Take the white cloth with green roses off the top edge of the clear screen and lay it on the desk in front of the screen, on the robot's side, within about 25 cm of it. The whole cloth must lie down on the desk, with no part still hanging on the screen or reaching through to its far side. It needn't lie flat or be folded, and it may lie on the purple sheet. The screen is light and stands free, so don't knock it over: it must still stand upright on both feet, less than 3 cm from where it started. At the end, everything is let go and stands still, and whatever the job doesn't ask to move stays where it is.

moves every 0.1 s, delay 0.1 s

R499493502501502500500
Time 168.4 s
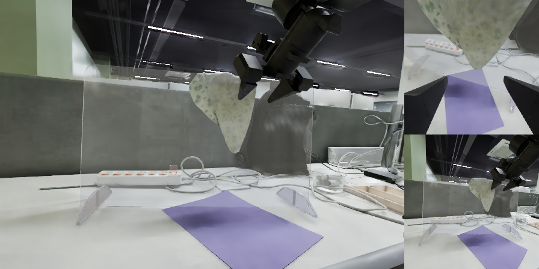C505 R531488378468565569591502540086

R498487504503504501500
R496470509507508502500
R494457513509512503500
R493449515511514504500
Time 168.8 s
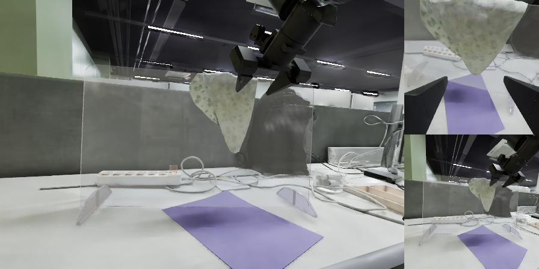C505 R529483379471562573593501536086

R494451515510514503500
R496464511507510502500
R497477507505506502500
R498491503502502501500
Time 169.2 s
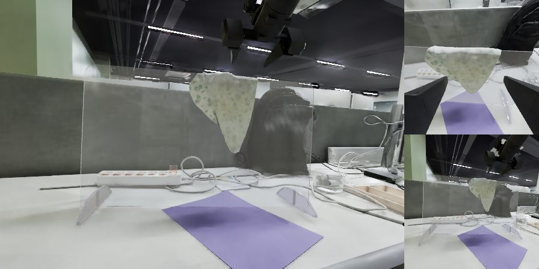C505 R527464385484551585598501518086

R499496501
hold
hold
hold
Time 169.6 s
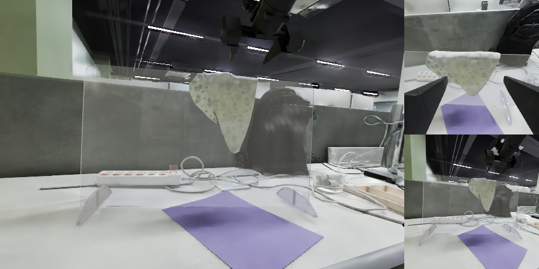C505 R526462386485550585599501517086

hold
R497499504
R495498508
R489496519500501500500
R483496528
R480493534500502500500
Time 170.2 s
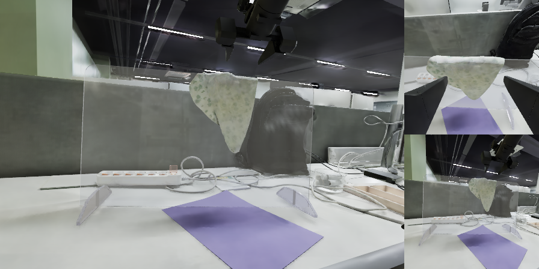C505 R523461391485550586599501517086

R479494537
R483497533
R486501528501501501500
R491510521
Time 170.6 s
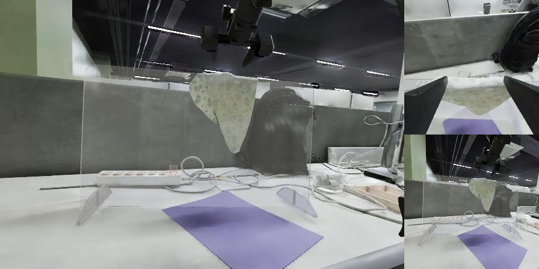C505 R515460405486550586599501515086

R496515516
R499516509
R500514505
R499512501
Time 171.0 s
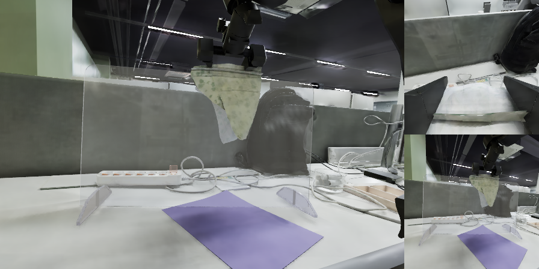C505 R514465411487548586599502514086

R500514500
R501511500498500499460
R499512501497500498460
R498510501497500499460
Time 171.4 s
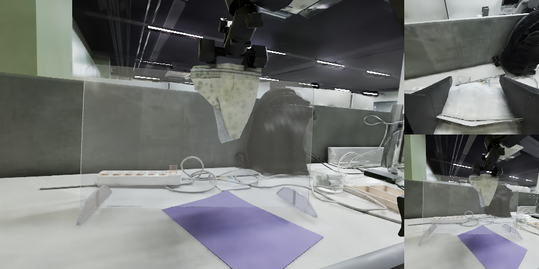C505 R515465411488546588599502513062

R497510500498499499460
R498509501498499499463
R498510501497500499465
R498507501497500499466
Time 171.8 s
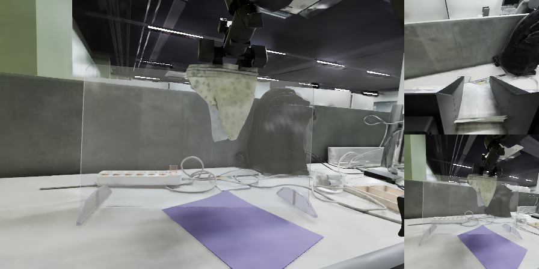C505 R515465410487546588599502514035

R498507501497500499466
R498507501
R499508501
R498508501
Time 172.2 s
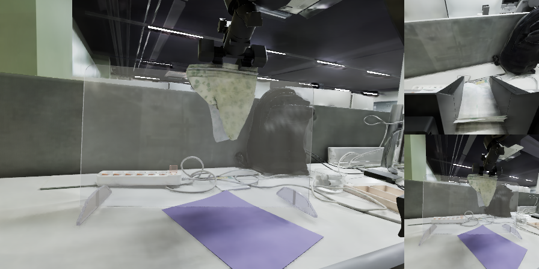C505 R515465411488547588599502513034

R498509501
R499507501
R499509501
R499508500
R499508501
R499508501
R498508501
R499509501
R499509501
R498508500
R498502500500499499490
R498497500501498500490
R499486499503497500490
R499474499505497500490
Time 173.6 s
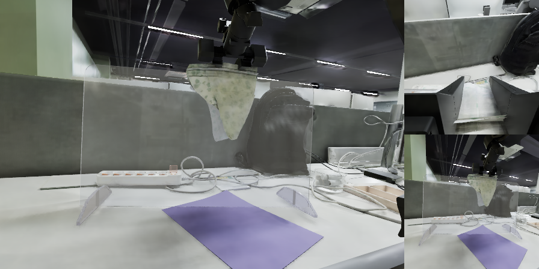C505 R514465410487546588599501514034

R501462498509497501490
R501456496511497502490
R501449494513496503490
R501441492516495503490
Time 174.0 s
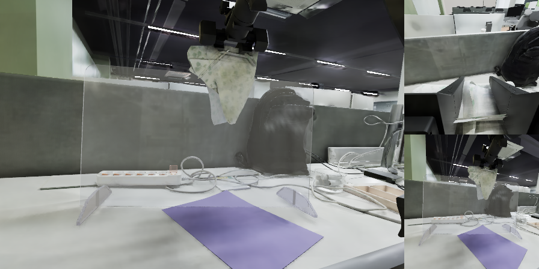C505 R514453410482538591598501519034

R501438488518495504490
R502439485519495505490
R502448485518495505490
R502455486516496504490
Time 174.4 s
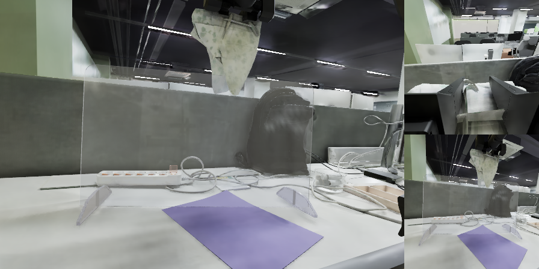C505 R514426405473511596596501527034

R501470491511497503490
R501481494507499502490
R500492497
R500498499
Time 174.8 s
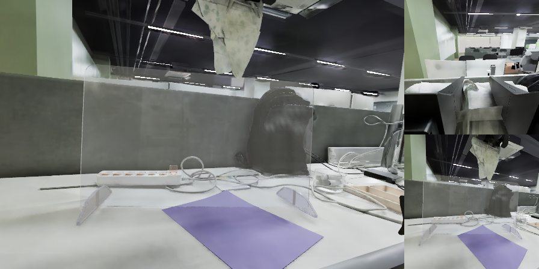C505 R514415402469496595595501531034

hold
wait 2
R502500494499499500490
R502501488499498500490
R505502472498496499490
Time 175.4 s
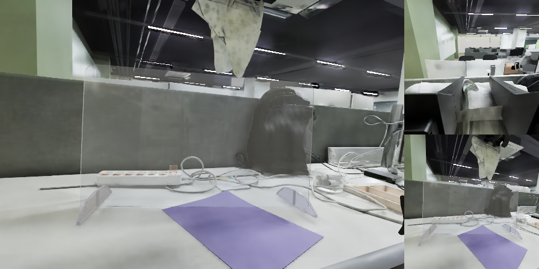C505 R514415400469497595595500531034

R507503460497494499490
R509512451495493498490
R509521448494492498490
R506538459492494497490
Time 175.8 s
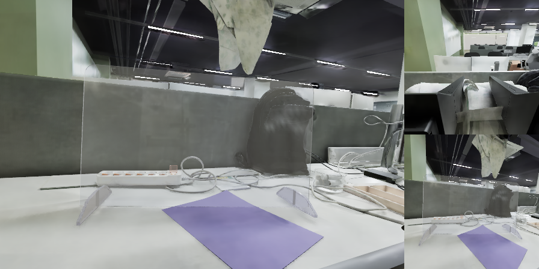C505 R517417383461502592592500539034

R505549470491497496490
R503563485490499495490
R502569493490501495490
R502571497489502496490
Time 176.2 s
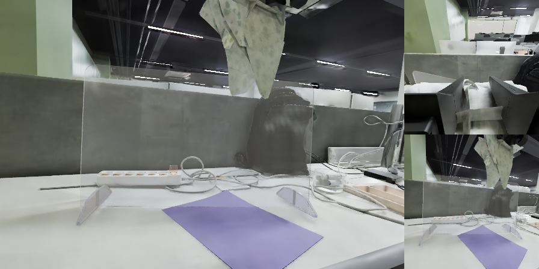C505 R519438372458516589590500543034

R500571496489501495490
R501571496490501495490
R501571496490501496490
R501571498490502496490
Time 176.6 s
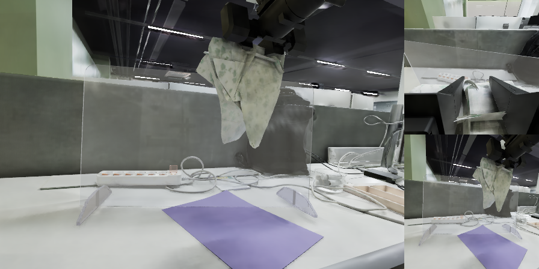C505 R519467371461532586591501541034

R500570498490503496490
R500570499491503496490
R501571499491503497490
R501570501491503497490
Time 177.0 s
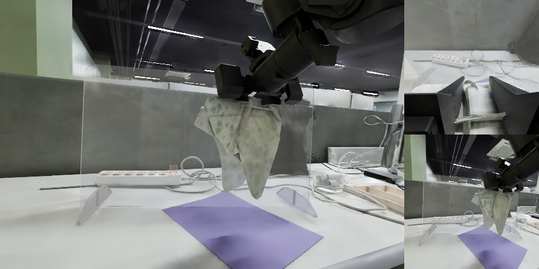C505 R520495370466545582593501538034

R501570501491504497490
R501564505493504497490
R500558508494504498490
R499553512494505498490
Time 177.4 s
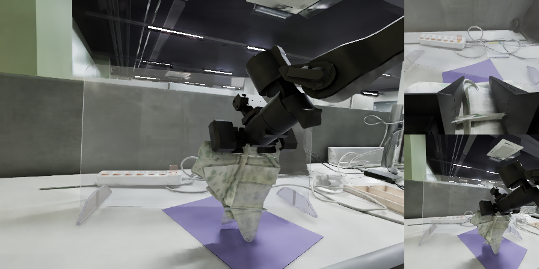C505 R520522371472555578594501533034

R498552514494505498490
R499550515495506499490
R499549514496505499490
R499539513497504499490
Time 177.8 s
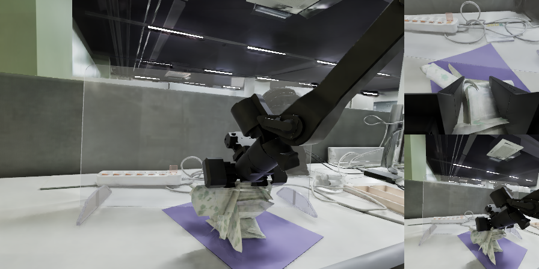C505 R520543376479562576597501526034

R500532511497503499490
R500528510497503499490
R499528510498503499490
R498523508
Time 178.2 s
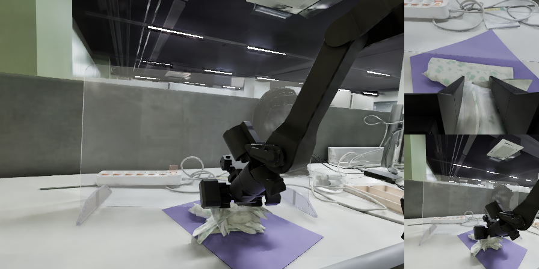C505 R520555380483565574598501522034

R500518506498502500490
R502512501498501499474
R501504501499500500485
R502504498499500499485
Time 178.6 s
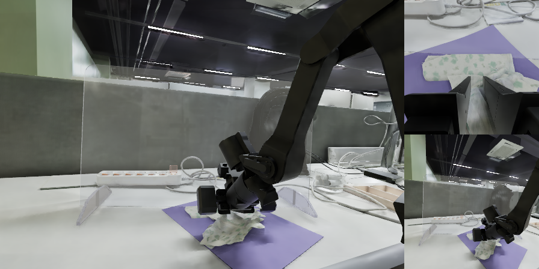C505 R519561383484565575598502519015

R501504498499500499485
R502504498
R502504498
R502504498
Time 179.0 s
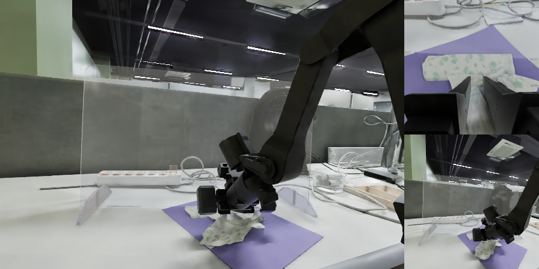C505 R519561383484565575598502519015

R502504498
R502504498
R502504498
R502504498
R501504498
R502504498
R502503498499500499520
R502503498499500499520
R502503498498500499540
R501501499499500500525
R499492501500500500532
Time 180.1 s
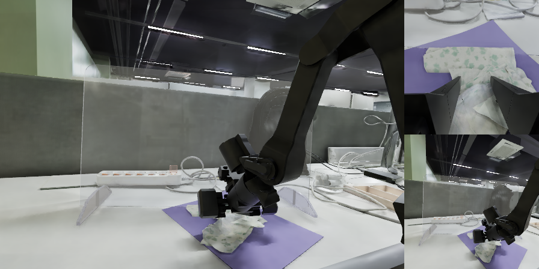C505 R520562382485567573598501520053

R500486501501500500515
R500477497499500500517
R501470493498500500506
R502457487495501499506
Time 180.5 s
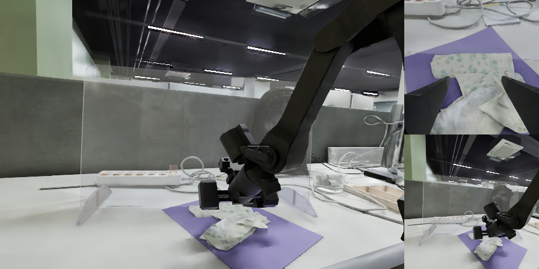C505 R520557382485567573598501520080

R501447483493501499500
R501446483493501499500
R502451484495501499500
R502466488496500499500
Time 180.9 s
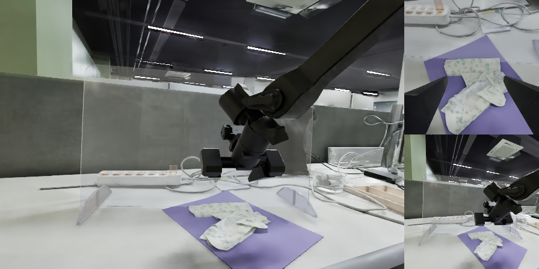C505 R520537375487574566598501518086

R501477493
R501490497
R500496499
R499499500
